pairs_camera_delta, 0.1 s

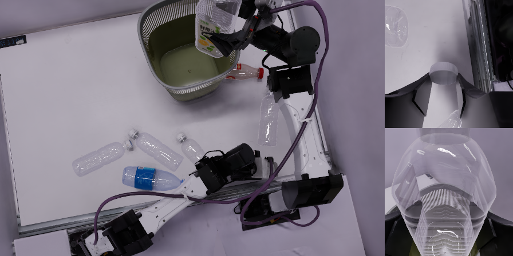R 50 -247 637, -90 -44 -9, 42 -90 13, 72. L 187 129 942, 73 10 68, 3 99 -17, 38. Camera 1030, 0 -9 -100

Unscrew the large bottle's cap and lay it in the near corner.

R: position x=-5 y=-1 z=+34 rotation rx=+2.6 ry=-0.6 rz=-0.4 grip=-15 | L: position x=+77 y=-5 z=+27 rotation rx=+3.7 ry=+2.2 rz=+0.4 grip=-13
